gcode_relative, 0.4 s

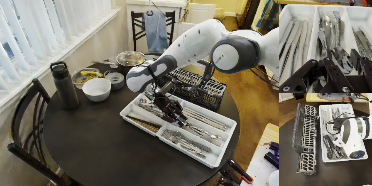R 447 -37 55, -89 -7 -46, -10 99 3, 38. Camera 201 548 742, 51 -57 -64, -76 -65 -1

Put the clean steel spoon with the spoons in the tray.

G91 G1 X-0.1 Y-0.1 Z0.1 A0.0 B-0.1 C0.0 S53.0
